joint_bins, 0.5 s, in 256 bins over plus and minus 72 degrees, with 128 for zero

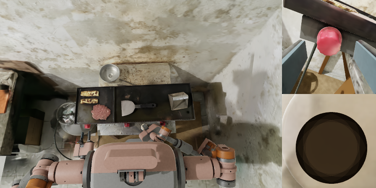R joints 110 -81 -146 -115 11 93 27, 244 -56 43, 39 27 -88, 57 -82 0, 45. L joints -54 -46 159 -102 107 84 -147, 220 373 50, 98 0 -17, 6 -94 33, 52. Camera 53 -39 1324, 34 0 -94, -3 -100 -1

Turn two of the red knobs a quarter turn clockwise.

127 128 130 128 128 128 126 202 128 128 128 128 128 128 128 172
